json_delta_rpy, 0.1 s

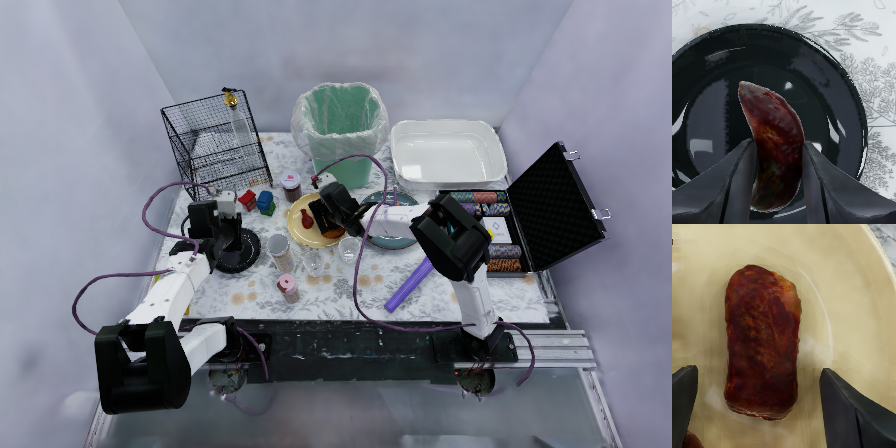R 383 62 26, 63 40 -66, 54 -84 1, 62. L 282 321 84, 68 1 -73, -2 -100 -2, 22. Camera -119 25 848, 50 1 -87, 0 -100 -2

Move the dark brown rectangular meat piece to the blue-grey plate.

{"right": {"position": {"x": -0.6, "y": 0.1, "z": 0.0}, "rotation": {"roll": -0.1, "pitch": 0.2, "yaw": -0.1}, "grip": 0.62}, "left": {"grip": 0.19}}
